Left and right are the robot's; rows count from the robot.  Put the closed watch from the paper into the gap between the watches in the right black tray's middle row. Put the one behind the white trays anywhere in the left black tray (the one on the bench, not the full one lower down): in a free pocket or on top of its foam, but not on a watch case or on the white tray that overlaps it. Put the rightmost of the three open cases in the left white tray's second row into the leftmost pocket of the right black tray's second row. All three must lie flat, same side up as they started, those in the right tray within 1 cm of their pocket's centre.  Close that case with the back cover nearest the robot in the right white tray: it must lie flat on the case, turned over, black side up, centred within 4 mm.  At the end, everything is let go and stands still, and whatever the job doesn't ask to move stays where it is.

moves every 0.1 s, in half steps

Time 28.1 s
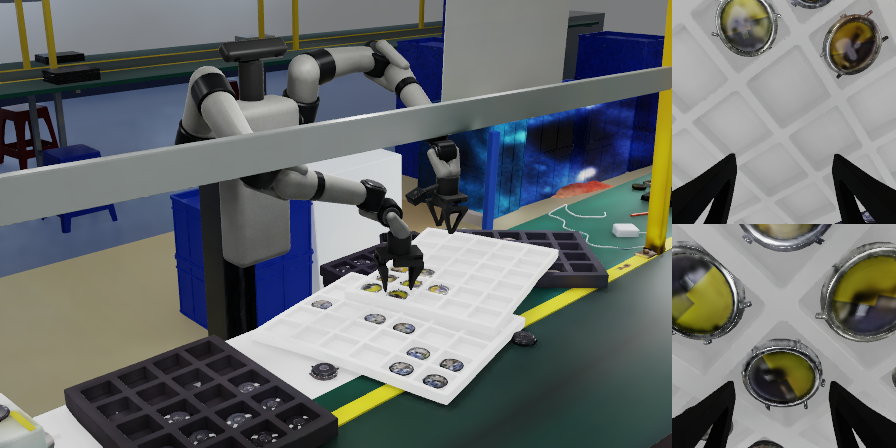C520 R540698666500600501598500519059e463611631 L573677712500600500461500592060e529577774

R500512500
R497508500
R500504500
R500506500
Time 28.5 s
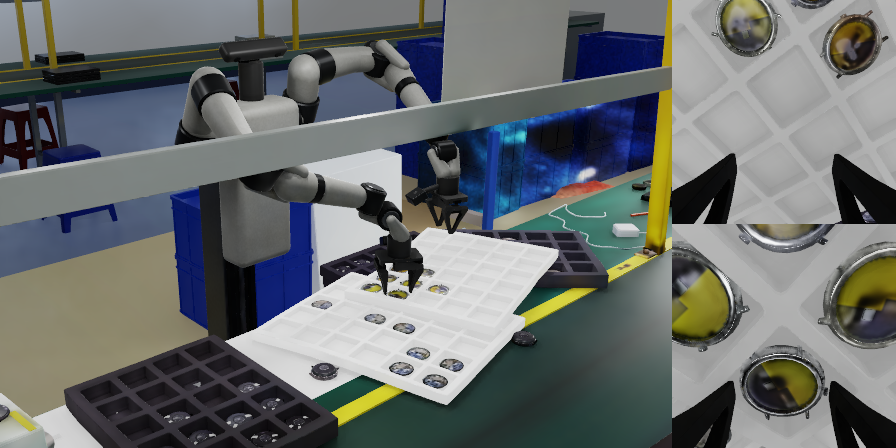C520 R540700666500600501598500519059e464613632 L573677712500600500461500592060e529577774

R500510500
R500510500
R501504501
hold
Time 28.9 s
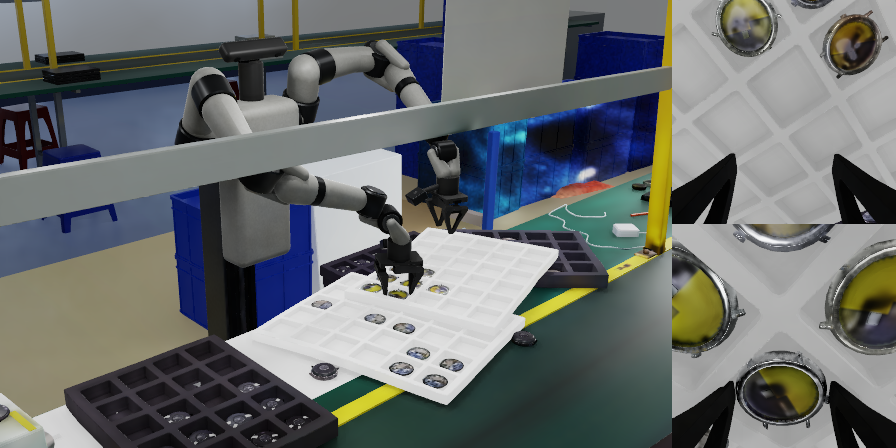C520 R540702666500600501598500519059e464614632 L573677712500600500461500592060e529577774

hold
hold
hold
R500500500500500500487
R499500499500500500487
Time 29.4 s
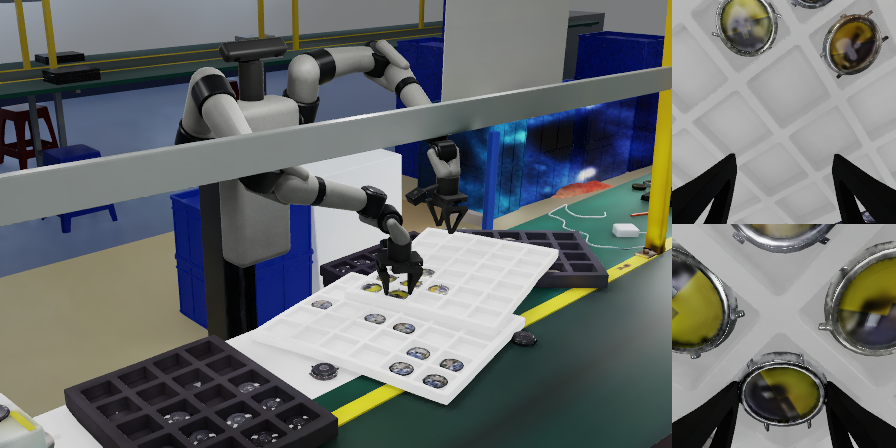C520 R540702666500600501598500519053e464614632 L573677712500600500461500592060e529577774

R500498500500500500493
R500498500500500500495
R499498499500500500495
R499498499500500500495
R500486500500500500505
R501474499
R501452499
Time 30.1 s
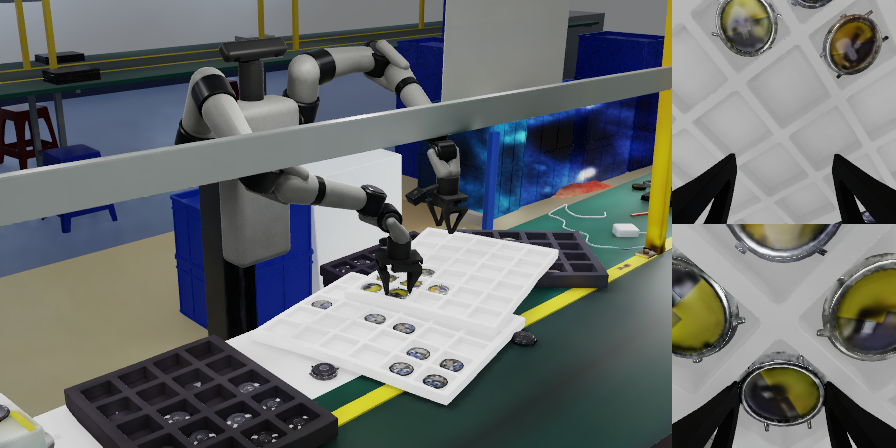C520 R539701667500600501598500520052e464613632 L573677712500600500461500592060e529577774

R500436497
R491422480
R478422471499504501500
R444450442499508504500
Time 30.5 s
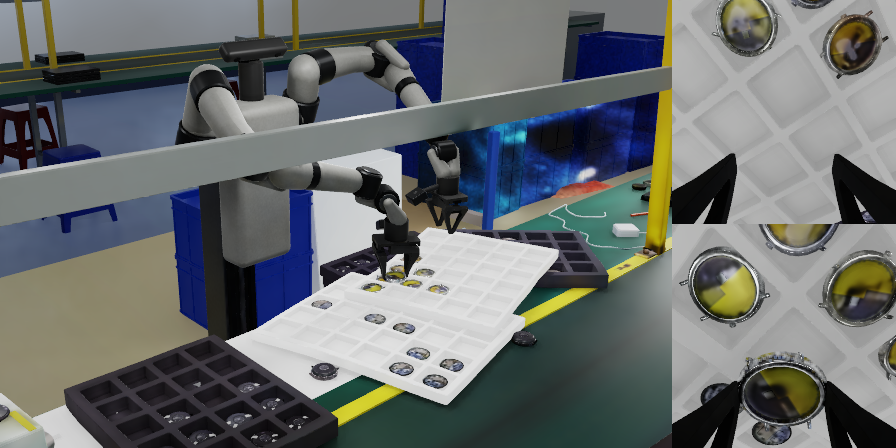C520 R536689665500600502598500521052e459605628 L573677712500600500461500592060e529577774

R424474420499510501500
R403490404499512501500 L487500493
R393494397499512501500 L477500487
R394490400500512500500 L451502468500504500500
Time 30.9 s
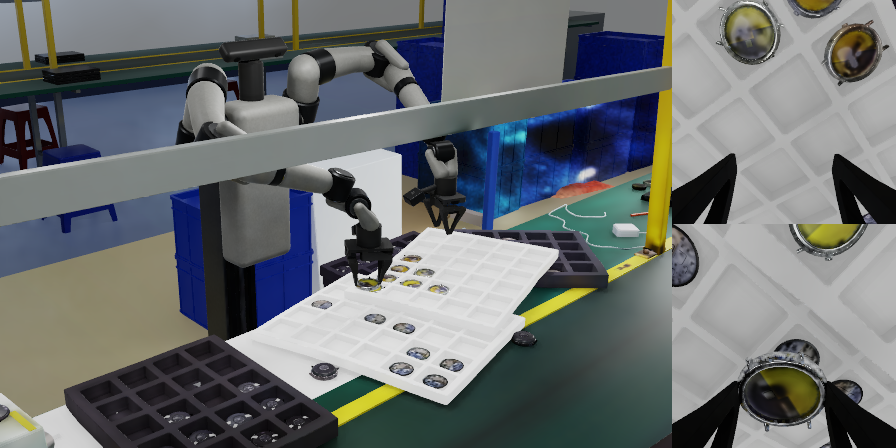C520 R518687648499600501599500515052e441598621 L570677711500600500461500592060e530578774

R394490400500512500500 L431508457
R392490402499510501500 L405508438500508503500
R392490402499510501500 L392508426499510501500
R395486401499510499500 L380510420500512500500
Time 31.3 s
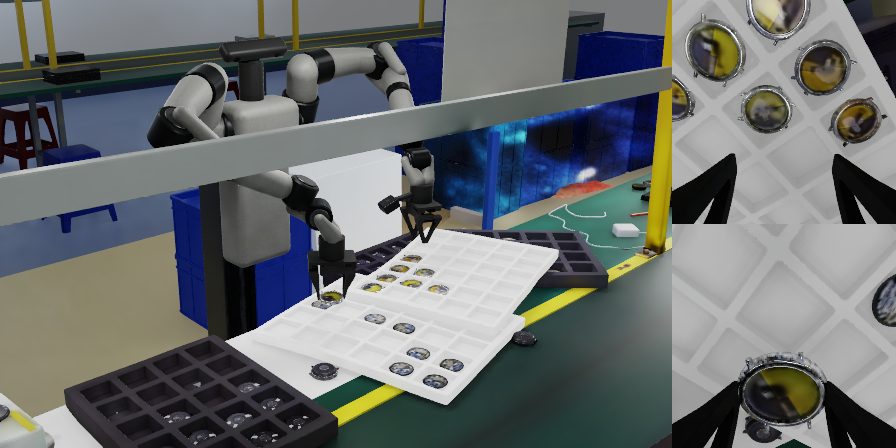C520 R498687630499600502600501509052e421590620 L552679699500600500465500594060e532579771

R396488400499512499500 L379510422501510501500
R395488401497512500500 L379510422501510501500
R395488399497510500500 L377510423501512501500
R392488393497512500500 L373512425503512503500
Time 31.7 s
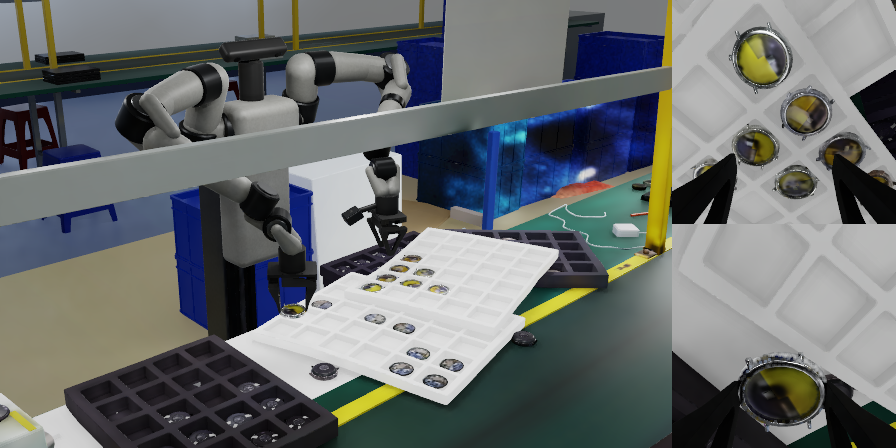C520 R477687612499600503600501504052e406585624 L531681683501600499470501595060e539585759

R393490394497512500500 L373512425503512503500
R395490399497512500500 L369518429502512504500e533548369
R396488400496510499500 L366524432502512504500e519554356
R409492410496510499500 L379532442501512501500
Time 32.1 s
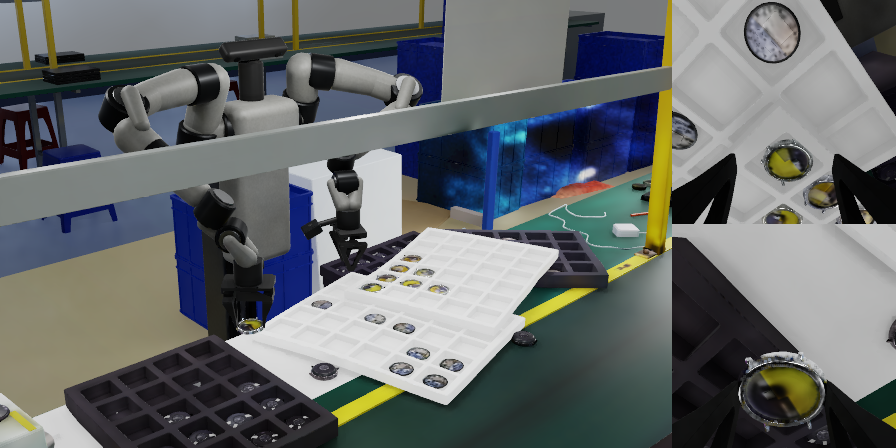C520 R457686593499600501600501498052e397582628 L507685669500600500476500597060e545596736

R417500425499510499500 L395532445500512500500
R450526453 L427552470501508501500
R472550471 L459568489
R491552492 L485562505
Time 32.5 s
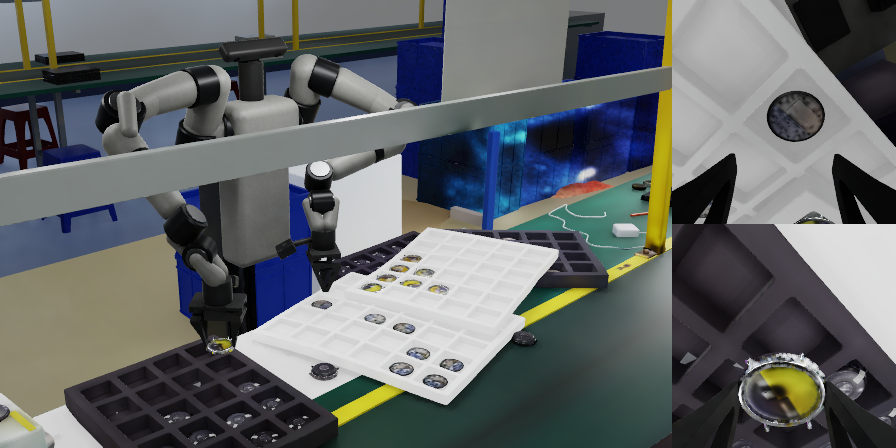C520 R446692585499600501600501494052e396585627 L495696663500600500481500598060e544607720

R506538500 L493542504
R511514497 L494518503
R507500490 L496506502
R504494490 L496502504
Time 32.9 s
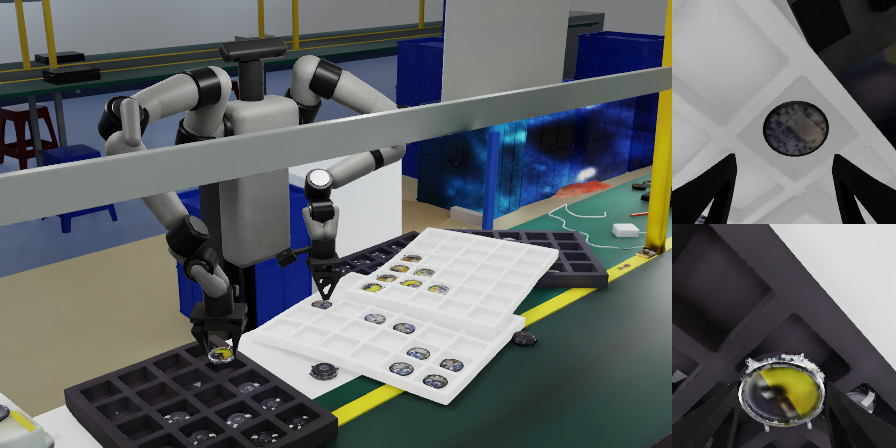C520 R446696585499600502600501495052e397588626 L495699662500600500480500598060e543611719

R505492491 L497502506
R507492493 L497500506
R507492493 L497500506
R505494494
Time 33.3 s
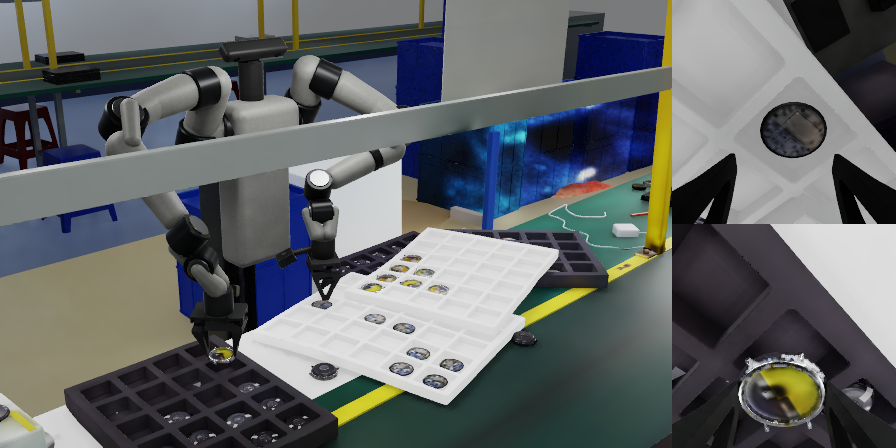C520 R446696585500600501600500494052e397587626 L495700663500600500480499598060e543611719

R503496497
R503496497
R501496499
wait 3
R504502504 L499504504
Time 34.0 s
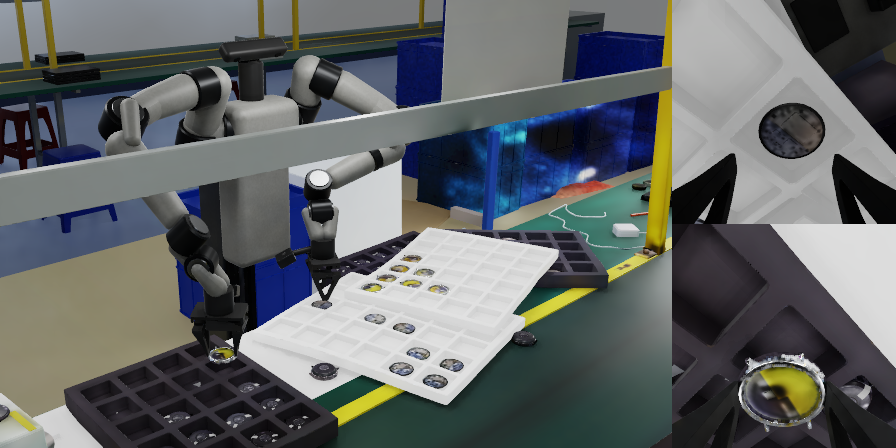C520 R447696584500600501600500494052e397588626 L495700663500600501480499598060e543611719

R506506508 L497508509
R507512510 L496512510
R508514512 L497514509
R503520511 L499516504
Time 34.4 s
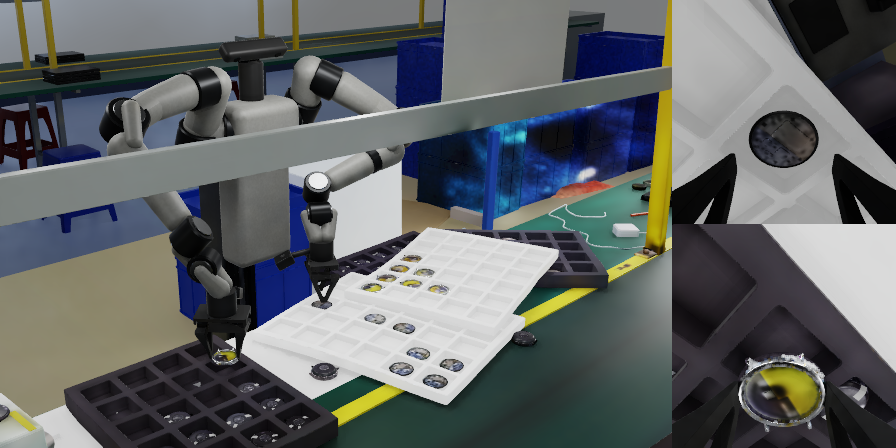C520 R448697584500600500600500494052e398588625 L494702665500600501481499598060e543612719

R500522508 L501520501
R499518507 L500512500
R496516504 L499510499
R496514502 L499510499
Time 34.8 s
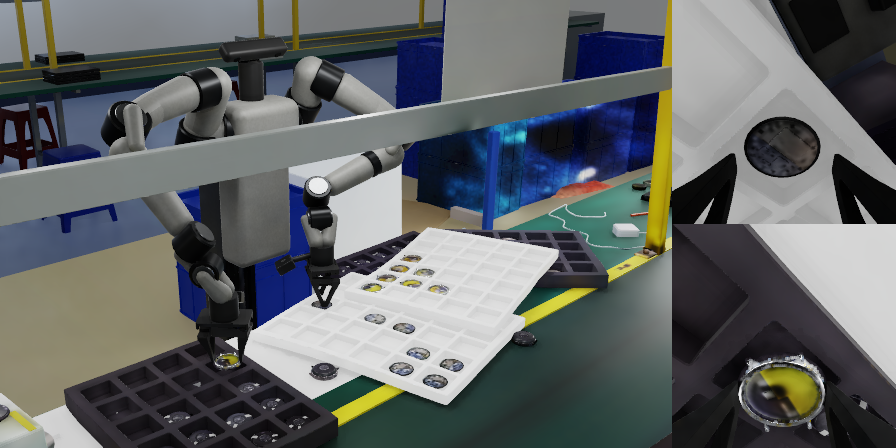C520 R449700585501600500600499494052e399590625 L495705665500600501480499598060e543614719

R496514502 L500512500
R497510503 L497508500
R496510502 L496508499
R494512500 L496508499
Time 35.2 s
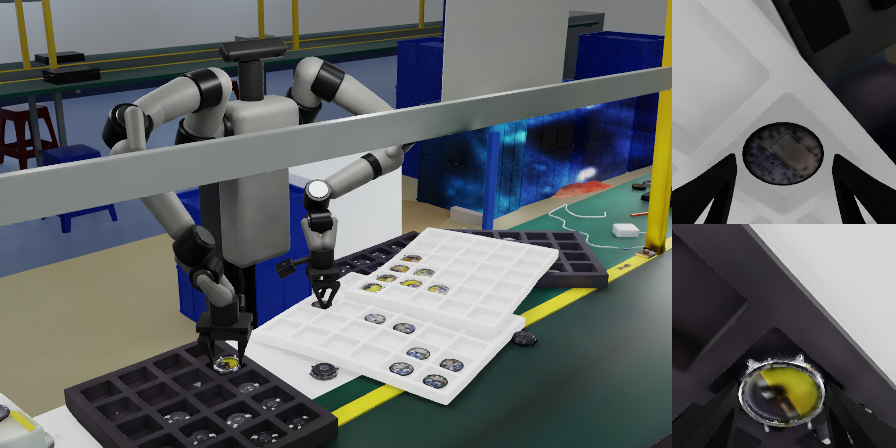C520 R449702585500600500600500494052e399591624 L495707665501600501480499598060e543616719

R494514503 L497510500
R496514504 L497510500
R497508503 L497506500
R496504502
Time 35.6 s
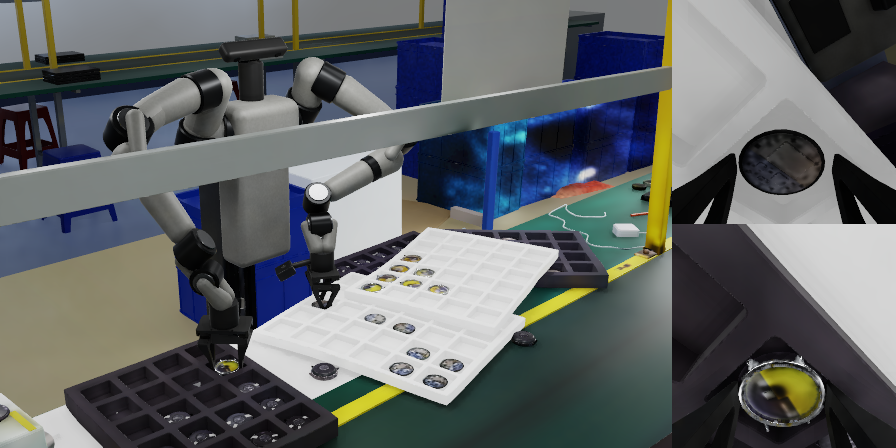C520 R449704586500600501600500494052e400592624 L495709665500600501480499598060e542617719

R494502500
R494502500
R496502502
R497502503
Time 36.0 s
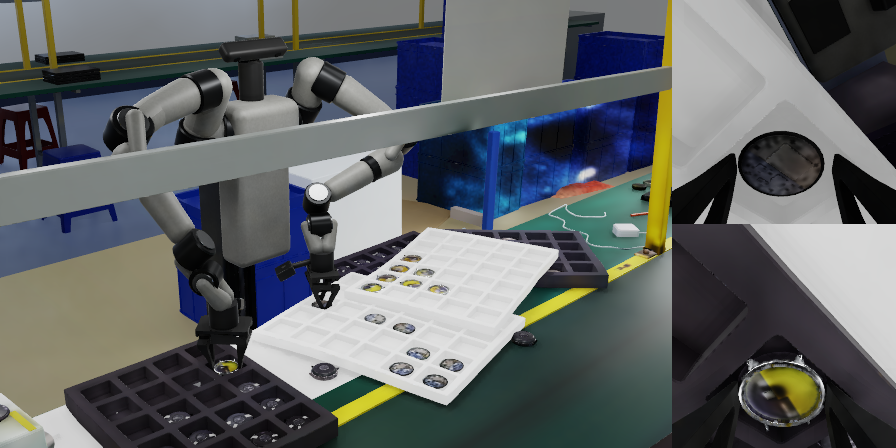C520 R448704585500600501600500494052e400592624 L494709665500600501480499598060e542617719

hold
hold
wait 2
R500498500501498501514 L501498499500500500484
R500498500500500500505 L501498499500500500484
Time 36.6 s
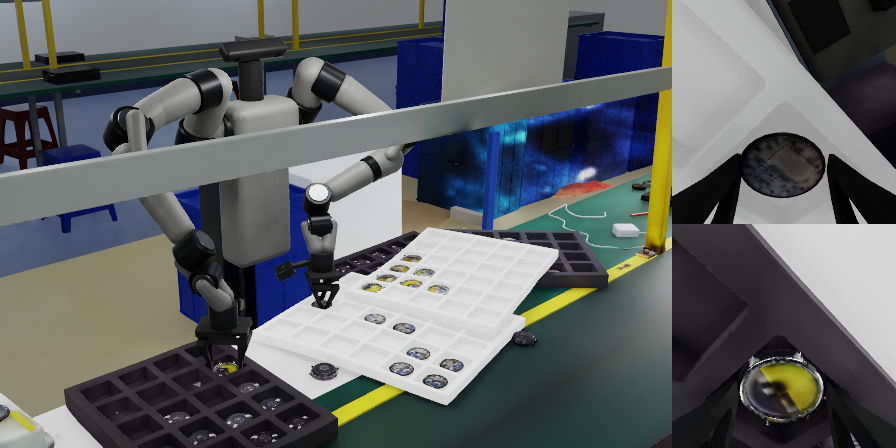C520 R448704585500600501600500494057e400592624 L494709665500600501480499598051e542617719

L500498500500500500491
L500498500500500500495
L500498500500500500495
L500498500500500500495
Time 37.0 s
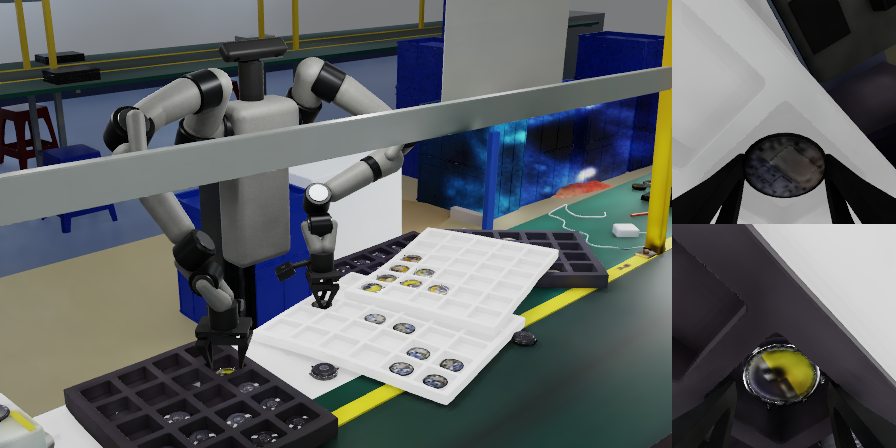C520 R448704585500600501600500494057e400592624 L494709665500600501480499598049e542617719

L500498500500500500505
R503488500 L501486499
R503476497 L503474497
R504456498 L501452499
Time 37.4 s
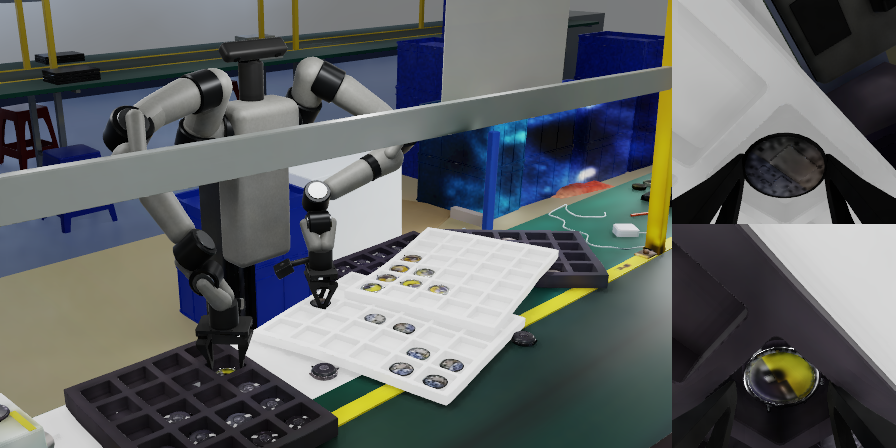C520 R448703586500600501600500494057e399591624 L493706665499600500482500598049e543615719

R500444500 L504436498
R503430500 L507426493500498500500
R502426504501502499500 L509422487500496503500
R508442515511504488500 L507444487502490515500
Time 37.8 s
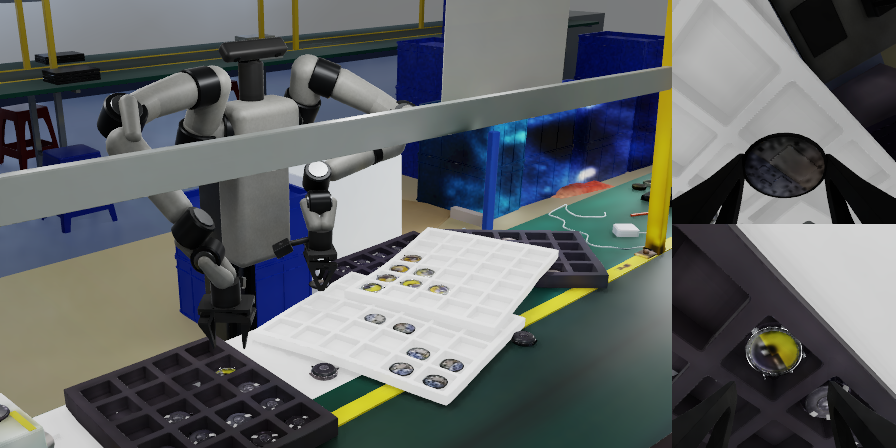C520 R450691588502600503600498494057e396586627 L493693662496600499481500598049e544608721

R511464518519506479500 L504466487500484527500
R518474528526510469500 L501482490501478540500
R524480533530514465500 L497482489503476549500
R521484542534514463500 L498480479502476551500
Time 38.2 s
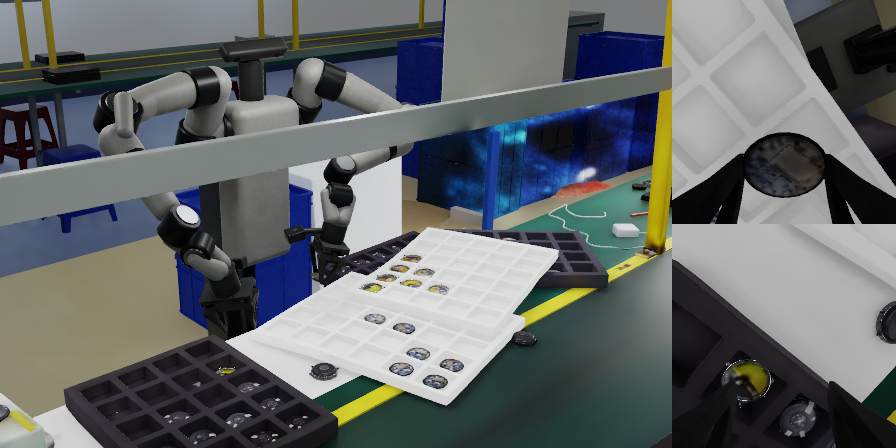C520 R456686595524595521597478487057e394586628 L493687657469595495469495595049e547612731

R523482540533514462500 L496486480505476551500
R525482540533514462500 L494488480505476554500e501532534
R525482540533512462500 L496484475503476552500e500532530
R527482539533512462500 L499482472500476550500
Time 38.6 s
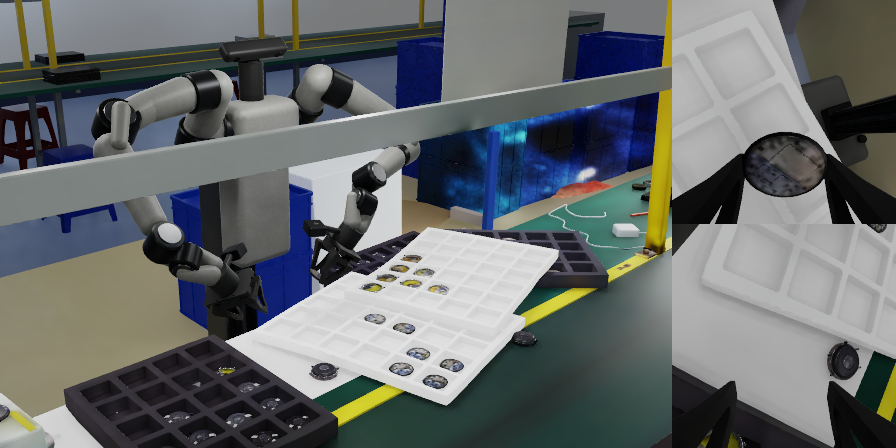C520 R462682605550577539586458473057e393590627 L492683651439578488458481589049e547619738

R527482541534514463500 L498480470500476550500
R528482540534514463500 L495484476502476554500
R530480541534512461500 L496482472502476554500
R531482540534512461500 L496480472500476552500
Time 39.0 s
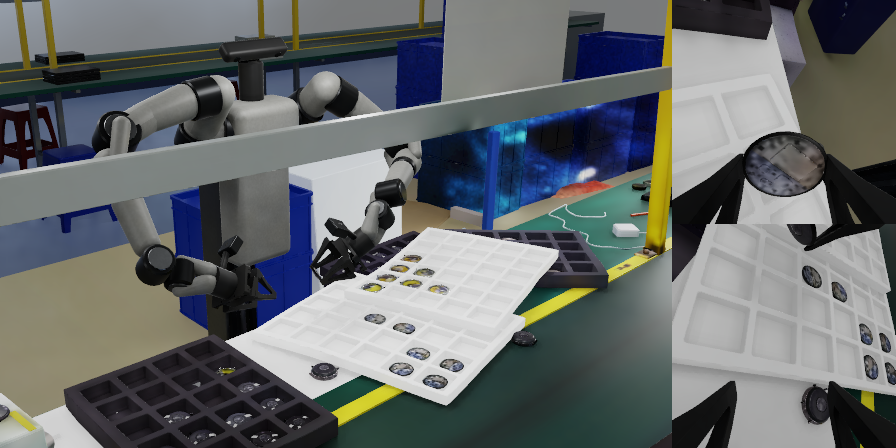C520 R467678613571550549570445454057e393596625 L491679644418552476453465581049e545629741

R533484544535512462500 L495478470500478552500
R533482544535512462500 L493476469500478552500
R531482543534512461500 L493476466500478552500
R531484540531510464500 L493476469499480548500
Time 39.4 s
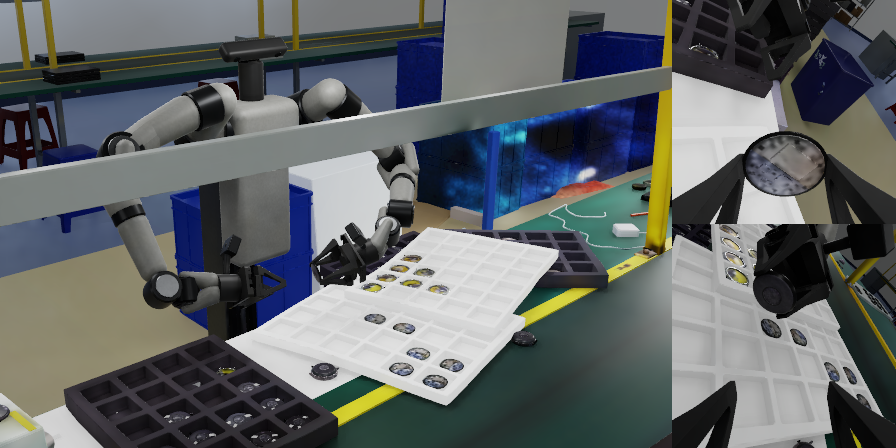C520 R474675621585517550550442436057e395606624 L491675638410522462456449574049e542638743

R528488543530508468500 L496478472497480544500
R537488540519504480500 L496480477498484534500
R544492538511500488500e494532503 L499486483499490524500
R541494527503500494500e492522503 L502490489498494514500
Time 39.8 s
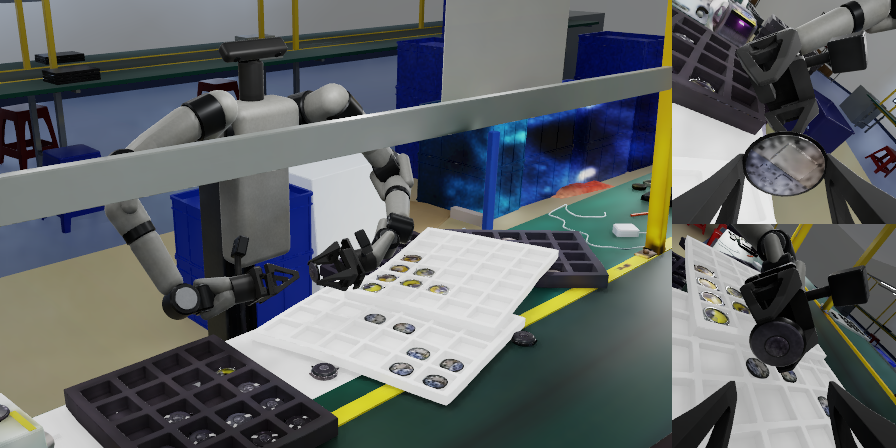C520 R482672628587499549540443428057e395614623 L490673634411503454461440570049e538645743

R529500519 L504490490497496509500
R509508511 L501492496
R504500504 L503492497
L503492497
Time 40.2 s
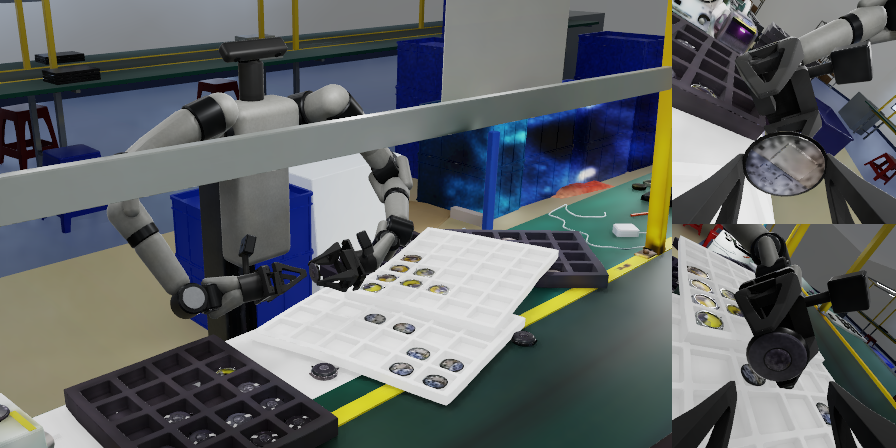C520 R484673630588499548539443427057e395615623 L490673634412501453462440570049e537646743

L503492497
L503492497
L503494500
L500496500
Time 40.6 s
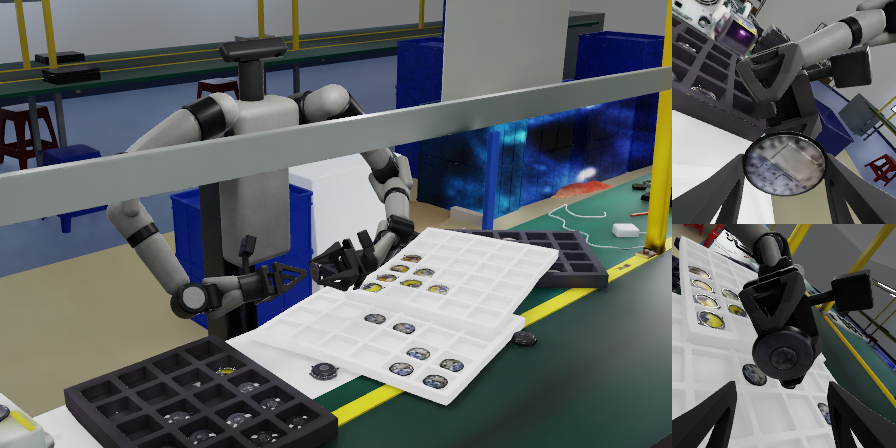C520 R484673630588500548540444428057e395615623 L490672633412500452462440570049e537646743

hold
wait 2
R514496508501500501509
R525492515501500501509
R526490519501500499506
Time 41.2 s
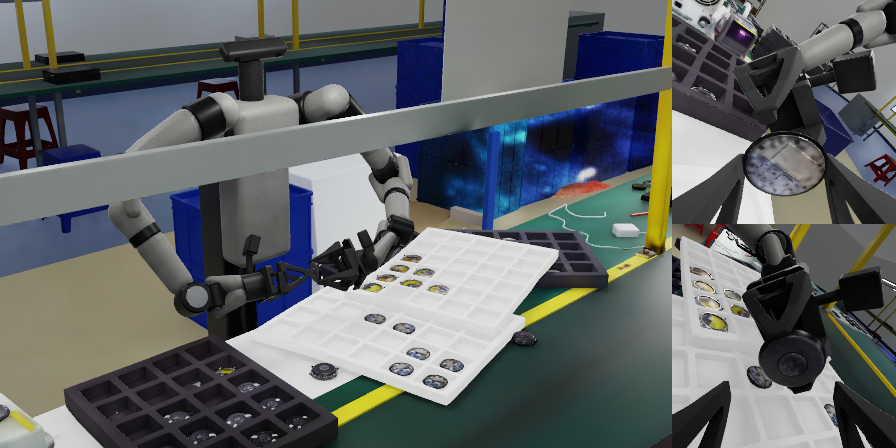C520 R486673632588500548541445427065e395616623 L490672633412500452462440570049e537646743

R526488510
R521492506
R517492505
R511492502e492510503
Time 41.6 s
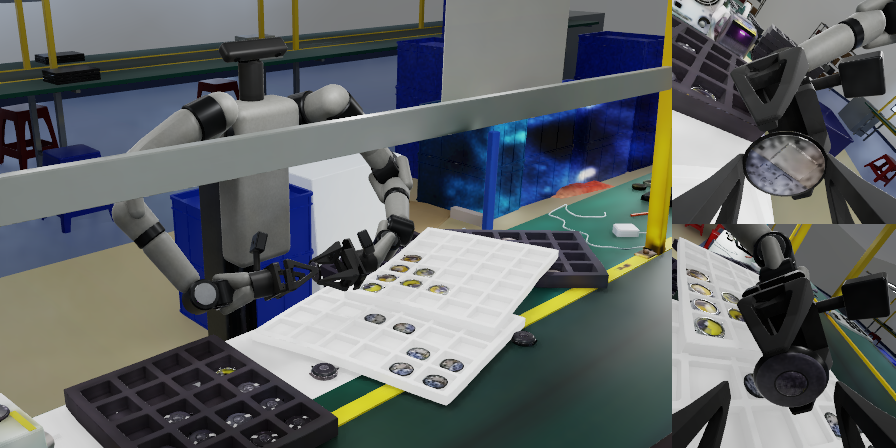C520 R490672634587500549540445427065e396616623 L490672633412500452462440570049e537646743

R511494502e492510503
R508498500
R502508504
R506502505
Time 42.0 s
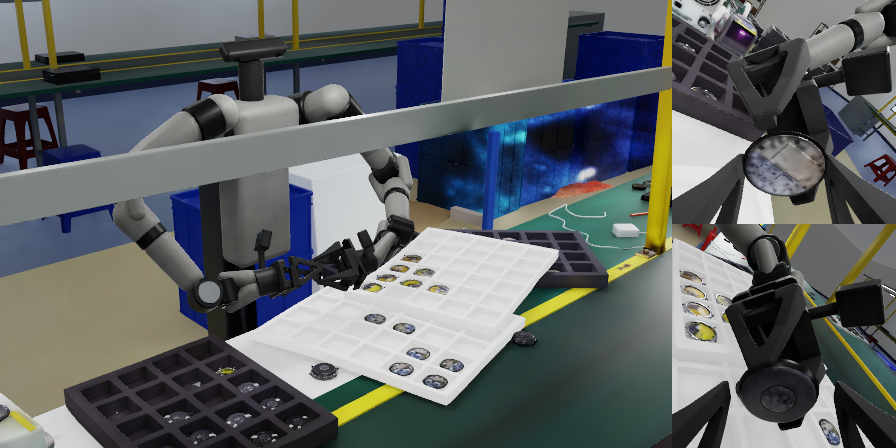C520 R492671634588499548539444427065e395617623 L490672633412500452462440570049e537646743

R507500507
R504500504
hold
hold
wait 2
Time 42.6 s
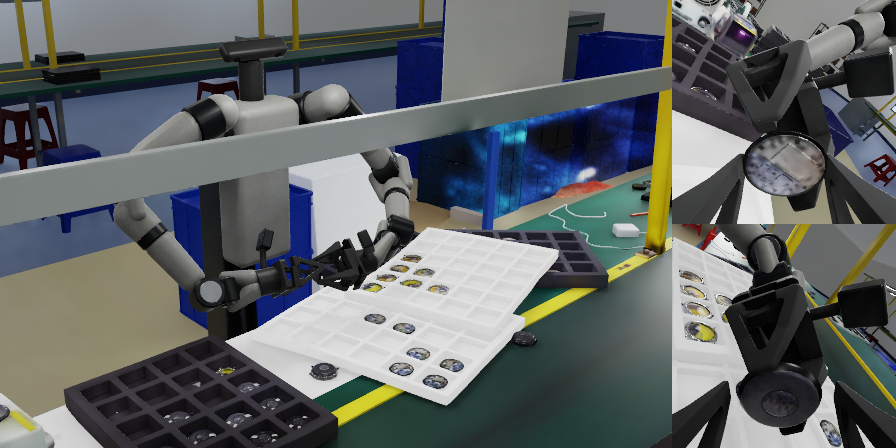C520 R493672635588499548539444427065e396618623 L490672633412500452462440570049e537646743

R501500501500498500478
R501498501500498500478
R500498497500500500488
R500498497500502500495
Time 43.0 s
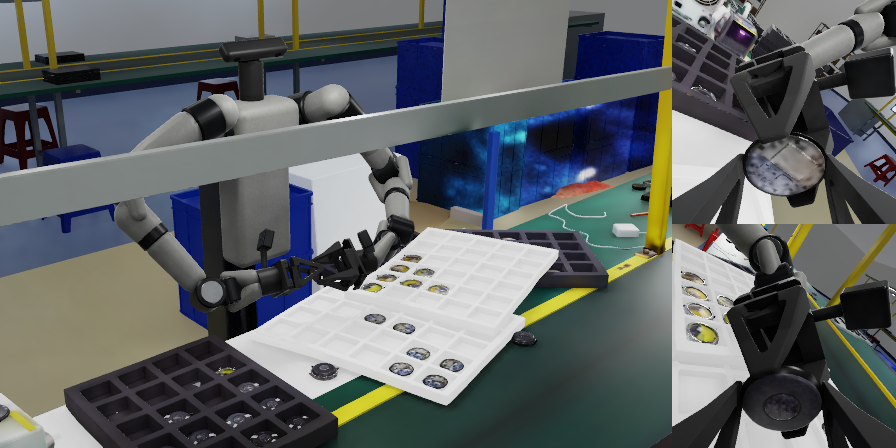C520 R493672635587499549540444427049e396618623 L491672633412500452462440570049e537646743

R500498497500500500495
R499498499500500500495
R500498497500500500505
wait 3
L501498501500500500520
L501498501500500500520
L501500501500500500514
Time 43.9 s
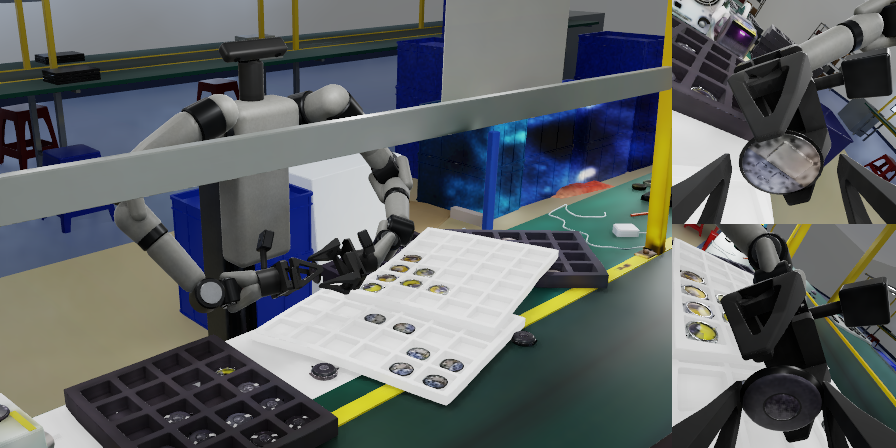C520 R493672635588500548540444427049e396618623 L490672633412500452462440570067e537646743

R500496503
R500496503
R500496503
hold
R488498495 L512498505
R477498489 L522498512
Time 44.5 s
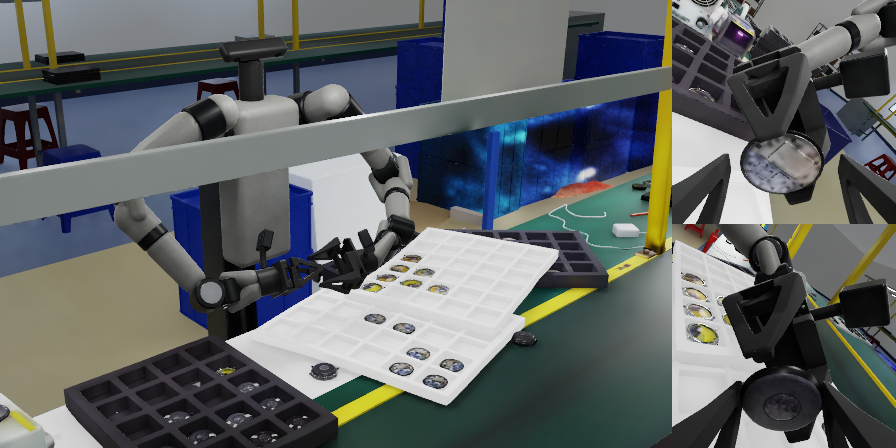C520 R492671635587498549540444427049e396617623 L491672634412500453462440571067e538645743

R461500477497500503500 L540500521500500497500
R448506462495502506500 L552502532
R450510456485498516500 L561504540502506483500
R460510458477494525500 L561508546502512469500
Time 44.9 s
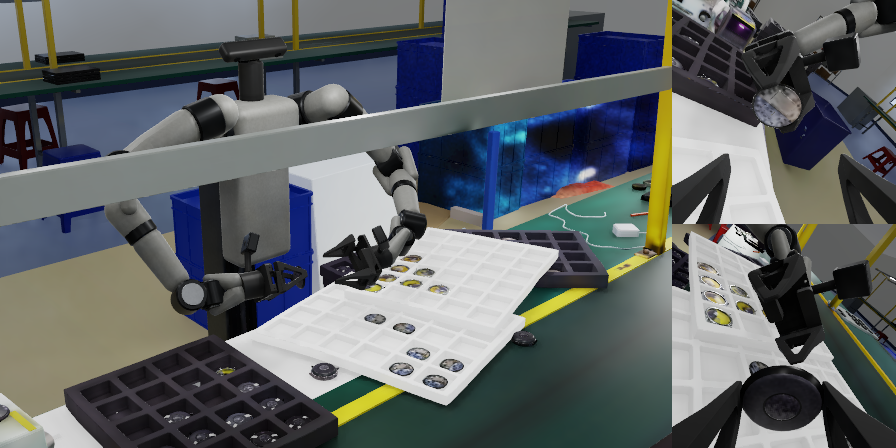C520 R484674630586508551546444431049e393613624 L501673641411505455461442571067e540640748

R461508450470492532500 L573508554500518456500
R458508439466492537500 L577506561501522452500
R454512438465492541500 L584508565501522449500
R454510438463492539500 L586506564500520450500
